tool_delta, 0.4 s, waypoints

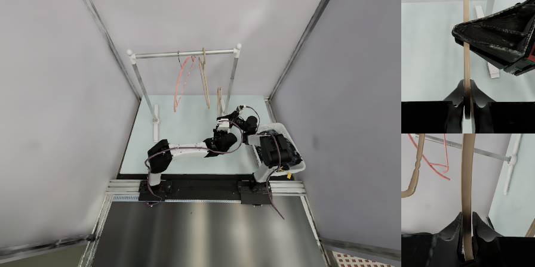R 110 721 529, -85 -8 52, 3 98 20, 11. L 107 754 468, 4 26 97, 100 0 -4, 6. Camera 950, -1 86 51, 100 1 0

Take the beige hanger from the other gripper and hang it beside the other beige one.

R502498503500501499489 L498501498499499500494
